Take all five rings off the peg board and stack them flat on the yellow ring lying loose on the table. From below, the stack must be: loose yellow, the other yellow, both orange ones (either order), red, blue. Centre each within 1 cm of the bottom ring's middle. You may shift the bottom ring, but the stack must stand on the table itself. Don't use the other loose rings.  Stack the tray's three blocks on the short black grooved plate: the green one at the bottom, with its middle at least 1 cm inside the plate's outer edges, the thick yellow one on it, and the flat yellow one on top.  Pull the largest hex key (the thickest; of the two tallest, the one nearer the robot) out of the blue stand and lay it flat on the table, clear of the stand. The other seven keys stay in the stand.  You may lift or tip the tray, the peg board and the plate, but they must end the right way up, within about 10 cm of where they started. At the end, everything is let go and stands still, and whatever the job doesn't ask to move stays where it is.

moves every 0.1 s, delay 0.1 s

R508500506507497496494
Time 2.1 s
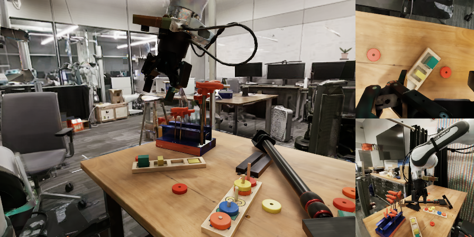C512 R483518393463593492430478568079e440413307

R516500511514494492494
R529499520525489486487
R536497523533485483493
R539495524538483481485
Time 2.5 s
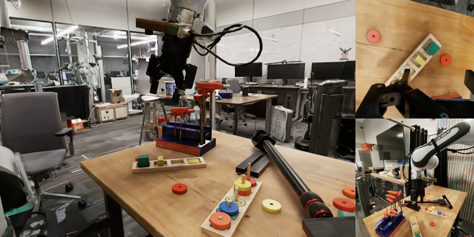C512 R491519399474596506422475557065e440413305

R540493523540483479492
R540493523540482478484
R537494523538483478492
R526496515527487483493
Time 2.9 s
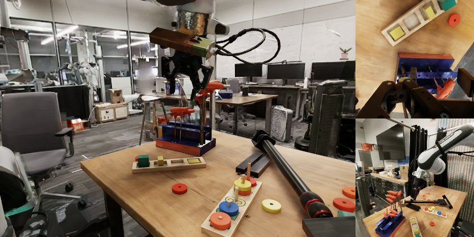C512 R504518408489590542409474531048e438412301

R524496514525488485488
R519497512519491487488
R523497516521490487490
R523499514518492487500
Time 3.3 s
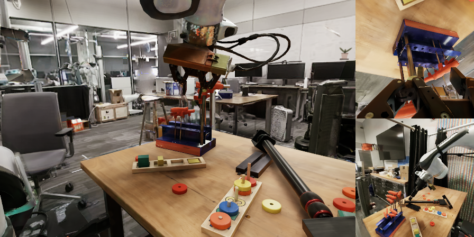C512 R510517412494579560403480516036e440413301

R527503520519492487500
R531504527519492486500
R528507529514494489500
R522510529508495493500
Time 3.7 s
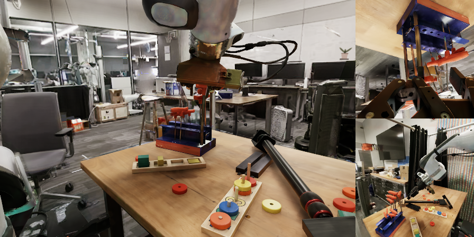C512 R516518416498567574401489507036e444413304

R514507523503497496500
R509503517502498498500
R506499512
R505496508
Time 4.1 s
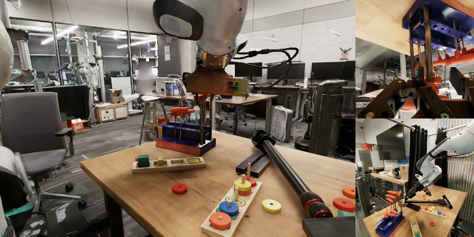C512 R519521420498567574400491504036e447414310

R505495506
R504495505
R503497504
R502499503
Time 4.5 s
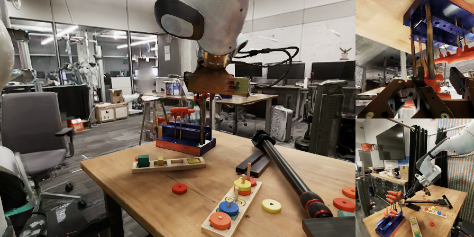C512 R520520421498565576400492504036e448414311

R501500502
hold
hold
hold
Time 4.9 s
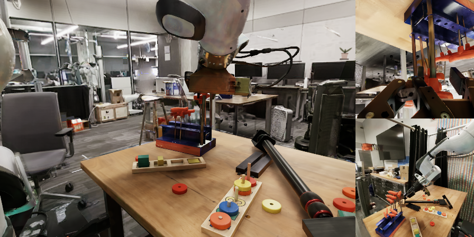C512 R520520421498565576400492504036e448414311

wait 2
R499505507
R499509515
R499517524
R499524529
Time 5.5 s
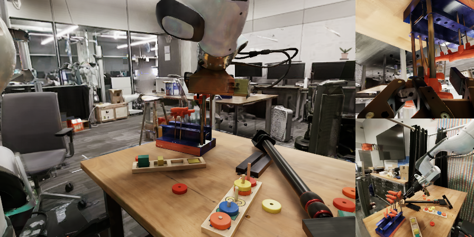C512 R519521424498564577400492504036e449415314

R500525528
R501523524
R503516516
R504508509
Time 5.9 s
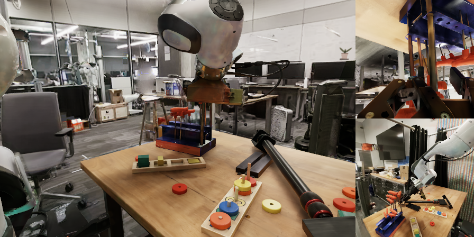C512 R519527431497565576400491503036e452417321

R503503504
R502500502
hold
hold
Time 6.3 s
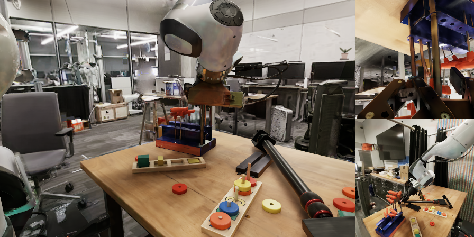C512 R519528432497565576400492503036e452418323

hold
hold
R501501499500500499464
R502501499500500499464
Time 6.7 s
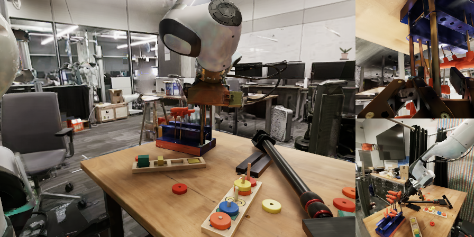C512 R519528433497565576400492503034e452418323

R502501499500500500466
R501501499500500500475
R500496500500500500485
R500491500500500500489
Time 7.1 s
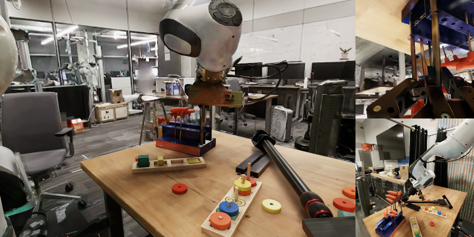C512 R520528432498565576400492503011e452418323

R500482500500500500489
R500473500500500500489
R501464501
R501456501
R500451501
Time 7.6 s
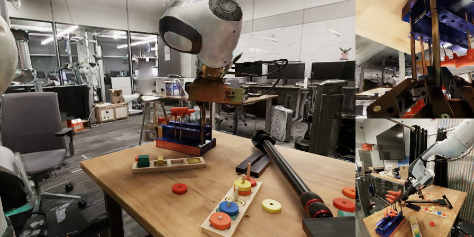C512 R520525433498566575400493503011e451417321

R499450500
R499451499
R498454499
R497457498
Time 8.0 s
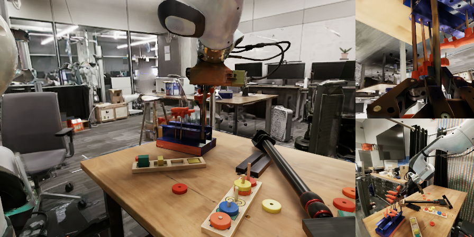C512 R521513433498565576400494503011e449415316

R497458499
R496466499
R496476498
R495486497
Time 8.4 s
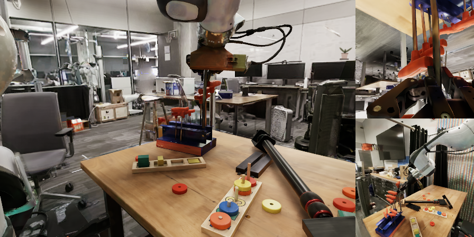C512 R521505434499564576400494503011e448414313

R496492497
R495493497
R495493497
R495493497
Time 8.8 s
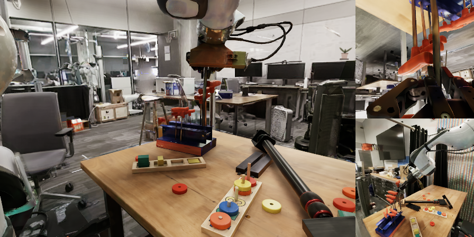C512 R521504434499565576400494504011e447414312

R496494498
R496496498
R496499498
R497501498
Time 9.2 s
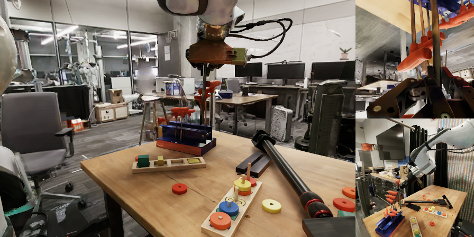C512 R521502434498565576400493504011e447414311

R498502498
R500502498
R501501499
hold
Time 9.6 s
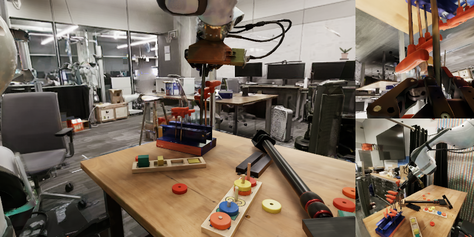C512 R520503433498565576400492503011e446414310

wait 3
R501498491
R501497481
R512497467496497498490
R523497456491495496490
R546502455482490491490
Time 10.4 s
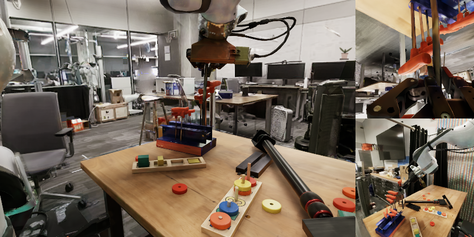C512 R523503426497568573400495501011e446413308

R565508459475486488490
R578516468470483485490
R588524477468482484490
R593536484466482483490
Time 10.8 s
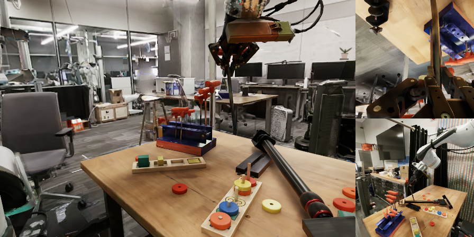C512 R540504409498586552402507484011e451415310

R594544488465482483490
R593551490464481483490
R591555491464480483490
R589558491465479483490
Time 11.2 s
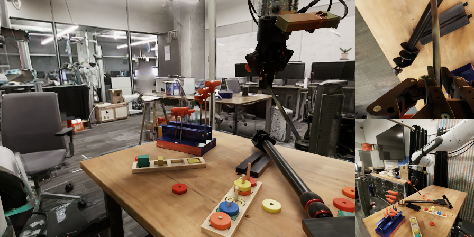C512 R564516399507598518408513463011e463422325

R587560491465478482490
R585563491465477482490
R582565491464477483490
R576568494465477483490
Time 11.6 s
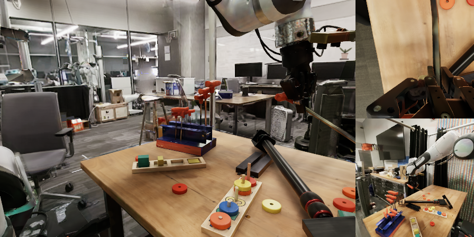C512 R587532390522596485420509441011e474435340

R572570498466477482490
R557564506476481486490
R543558511485486490490
R528544515493491494490
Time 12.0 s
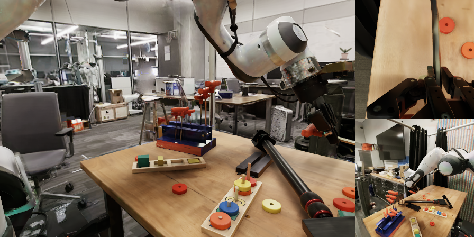C512 R602552385537585464431499428011e482450351

R520532515497494496490
R514519516499495497490
R511511516500496498490
R509507515501496498490
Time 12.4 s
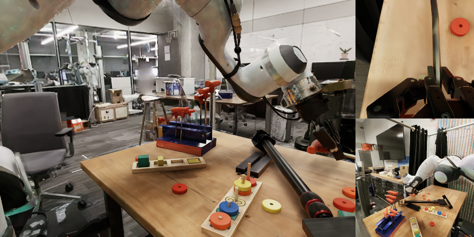C512 R605558385540583461432498426011e485458354

R507507513501496498490
R506508512501496499490
R505509512501496499490
R504508511501497499490
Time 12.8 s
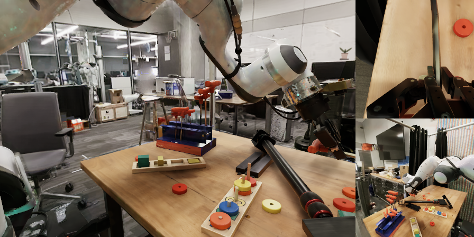C512 R606558386541583462433499425011e485459355

R503507509
R501504506
R500502503
hold
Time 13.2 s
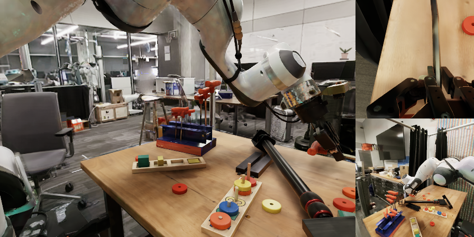C512 R607560388543583463435500424011e486461355

R498499500
R498499500
R498499500
R498499499
R498499499
R498499499
R498499499
R498499499
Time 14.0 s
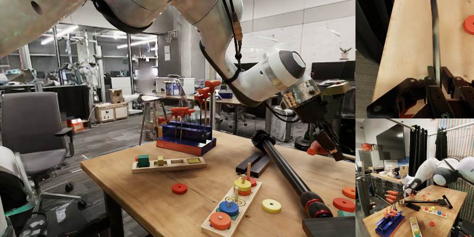C512 R607560389543583464435500424011e486461355

R498499499
R499507499
R499516499
R499520499
R499524499
R500521500
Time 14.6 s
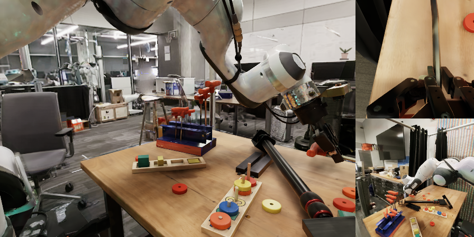C512 R607563388542583463435499424011e486462356

R501516501
R501511501500500499520
R501507502501500499520
R502506502501500499519
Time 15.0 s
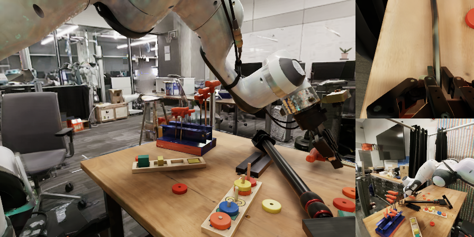C512 R607565388542583463435499424019e486463356

R501507502500500499511
R501502501
R500497501
R500484501
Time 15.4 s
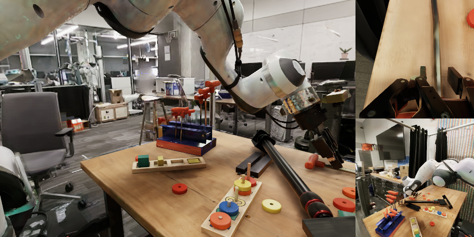C512 R607565388542583464435499424030e486463356

R500472500
R493467500500502500500
R485466498500503501500
R458470498502506503500
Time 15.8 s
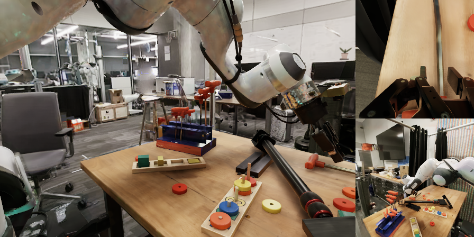C512 R608558390543583466435502424030e485459355

R432475499504510505500
R408478500507513507500
R394478500508515508500
R388478497510516509500
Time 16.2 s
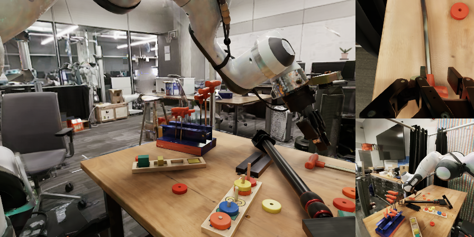C512 R592552394538586467428505430030e477448353

R386478495510517510500
R386479493511517510506
R388479492511517509506
R388483492511517509506
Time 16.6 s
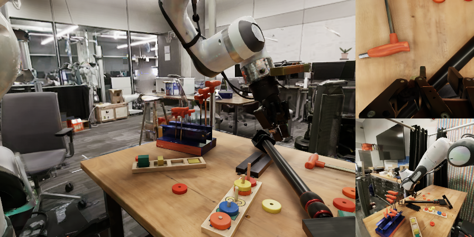C512 R564546397528592472418507443036e465434346

R388486492511517509500
R389492493510516509506
R390496493510516509506
R392501494510516508505
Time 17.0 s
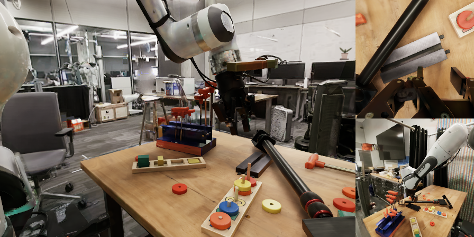C512 R535544399517596479410507457043e455423334

R395504495511516507500
R397507496512516507500
R398508496512516507500
R399508496512516507500
